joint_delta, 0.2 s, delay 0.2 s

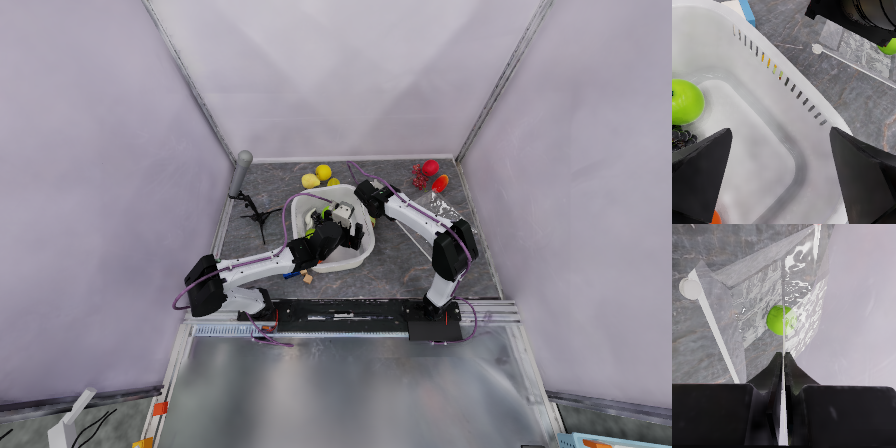R joints 37 102 84 -63 50 -2, 333 -217 178, 55 -55 -63, 31 -56 77, 2. L joints -61 75 48 4 -25 -18, 246 -16 200, 76 -54 -36, -52 -84 14, 83. Camera -165 11 957, 49 3 -87, 1 -100 -3

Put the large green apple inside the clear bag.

R500500500500500500498 L629533515449642490501
